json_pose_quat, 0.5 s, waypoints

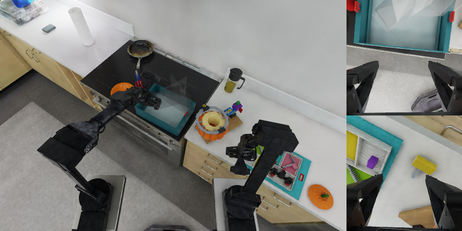R 268 -388 69, 18 -25 -95, 16 96 -22, 66. L 432 108 303, 43 -18 -88, -38 -93 0, 78. Camera -99 -23 1082, 51 2 -86, 5 -100 1
{"right": {"position": [0.268, -0.388, 0.069], "rotation": [0.100, 0.071, 0.985, -0.120], "gripper": 0.066}, "left": {"position": [0.432, 0.108, 0.303], "rotation": [0.049, 0.952, -0.187, 0.236], "gripper": 0.078}}

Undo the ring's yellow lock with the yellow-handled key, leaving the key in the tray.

{"right": {"position": [0.284, -0.369, 0.066], "rotation": [0.119, 0.262, 0.957, -0.048], "gripper": 0.068}, "left": {"rotation": [0.050, 0.952, -0.188, 0.238]}}
